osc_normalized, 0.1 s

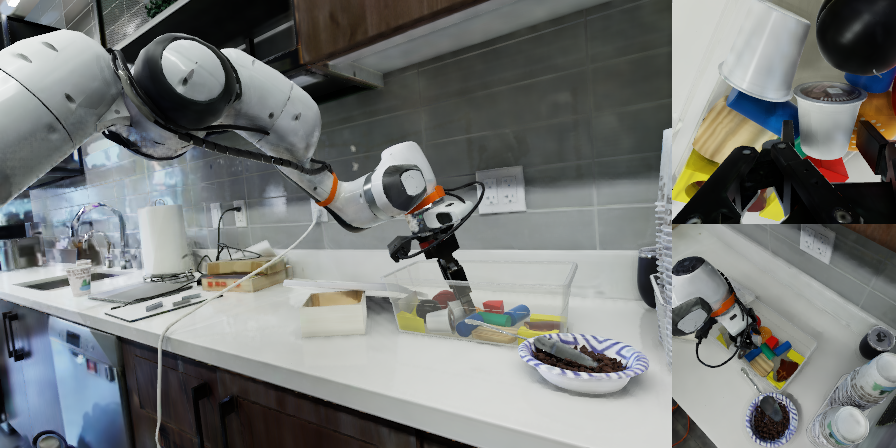R 768 -248 44, 16 -27 -95, 85 52 0, 52. Camera 0 -520 279, 80 60 -6, 59 -80 -10

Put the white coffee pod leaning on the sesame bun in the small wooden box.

[0.000, 0.000, 0.000, 0.000, 0.000, 0.000, -0.09]
